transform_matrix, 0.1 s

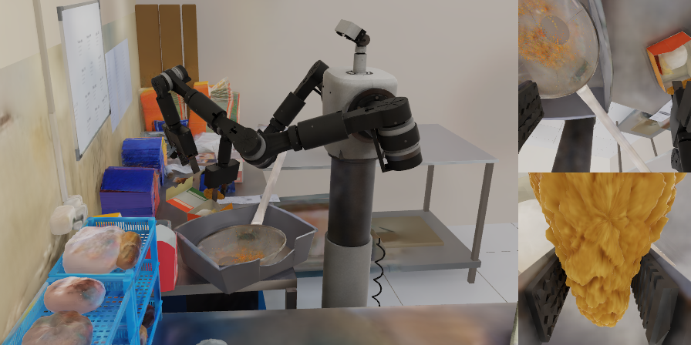R 484 -158 97, 14 -16 -98, -77 -64 -1, 34. L 578 114 324, -28 -14 -95, 43 -90 0, 80. Camera 513 1715 877, -9 -93 -34, -99 10 0
right matrix: 0.624 -0.769 0.140 0.484 -0.752 -0.640 -0.159 -0.158 0.211 -0.006 -0.977 0.097; gripper: 0.034
left matrix: 0.859 0.432 -0.275 0.578 0.410 -0.902 -0.136 0.114 -0.307 0.004 -0.952 0.324; gripper: 0.080

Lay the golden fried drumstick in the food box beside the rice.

right matrix: 0.626 -0.767 0.140 0.484 -0.750 -0.642 -0.161 -0.159 0.213 -0.004 -0.977 0.082; gripper: 0.023
